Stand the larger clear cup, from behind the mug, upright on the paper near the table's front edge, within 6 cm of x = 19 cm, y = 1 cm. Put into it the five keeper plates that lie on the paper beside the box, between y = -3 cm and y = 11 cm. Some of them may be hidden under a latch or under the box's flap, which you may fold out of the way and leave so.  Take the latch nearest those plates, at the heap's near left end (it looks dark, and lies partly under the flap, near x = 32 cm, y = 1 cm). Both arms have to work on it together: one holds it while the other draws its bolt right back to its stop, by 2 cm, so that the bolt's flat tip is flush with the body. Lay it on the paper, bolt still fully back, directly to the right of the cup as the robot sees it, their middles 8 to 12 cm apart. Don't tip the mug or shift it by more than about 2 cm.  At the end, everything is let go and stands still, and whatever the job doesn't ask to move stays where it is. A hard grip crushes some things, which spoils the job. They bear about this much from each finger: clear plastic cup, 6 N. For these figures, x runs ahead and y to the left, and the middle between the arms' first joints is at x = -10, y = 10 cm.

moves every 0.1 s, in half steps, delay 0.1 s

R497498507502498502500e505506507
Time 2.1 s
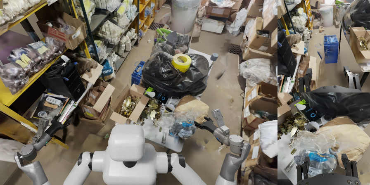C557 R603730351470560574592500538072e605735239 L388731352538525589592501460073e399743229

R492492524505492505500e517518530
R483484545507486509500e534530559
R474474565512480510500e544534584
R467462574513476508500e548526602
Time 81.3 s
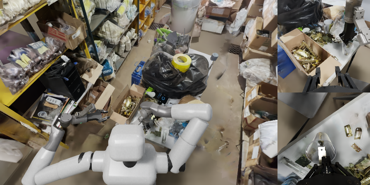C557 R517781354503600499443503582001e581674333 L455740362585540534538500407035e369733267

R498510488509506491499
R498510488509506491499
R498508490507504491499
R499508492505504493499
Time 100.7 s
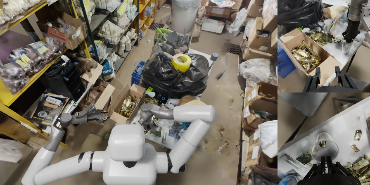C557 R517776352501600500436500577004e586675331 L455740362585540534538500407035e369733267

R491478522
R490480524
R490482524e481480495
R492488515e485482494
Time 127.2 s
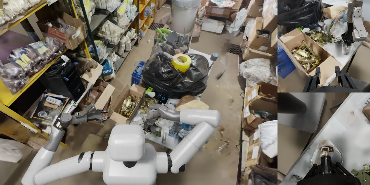C557 R518783351485599493467501594004e596685330 L455740362585540534538500407035e369733267

R499492504
R498496502
R498496502
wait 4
R502488500500500500540
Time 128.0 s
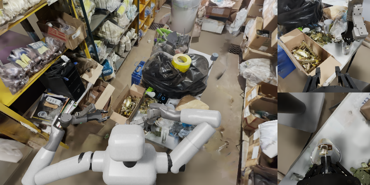C557 R517782351484599494467500594004e597684328 L455740362585540534538500407035e369733267

R504476501500500500540
R505470503502500500540
R503482504502500500524
R502484502500500500512
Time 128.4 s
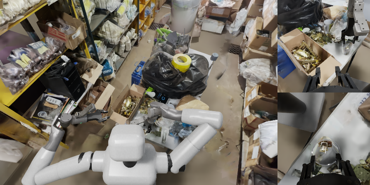C557 R518777351484599494467500594055e598683327 L455740362585540534538500407035e369733267

R504482501
R503478504
R503478504
R503478504
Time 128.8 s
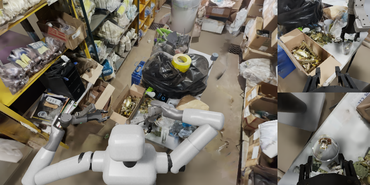C557 R519773351485599494467501594058e598681325 L455740362585540534538500407035e369733267

R503476504
R502486502
R500496502
hold
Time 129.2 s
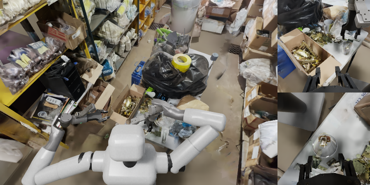C557 R519771352484599494467501594058e599680323 L455740362585540534538500407035e369733267

hold
hold
hold
hold
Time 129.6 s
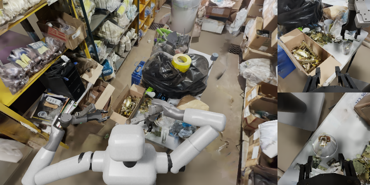C557 R519771352484599494467501594059e599680323 L455740362585540534538500407035e369733267

hold
hold
hold
hold
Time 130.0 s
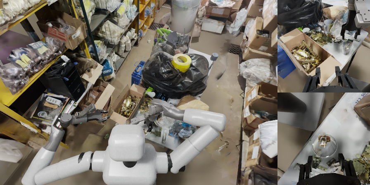C557 R519771352484599494467501594059e599680323 L455740362585540534538500407035e369733267

hold
hold
hold
hold
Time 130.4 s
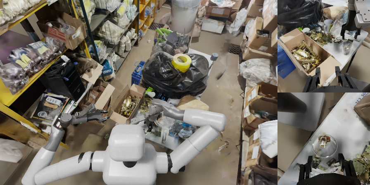C557 R519771352484599494467501594059e599680323 L455740362585540534538500407035e369733267

done
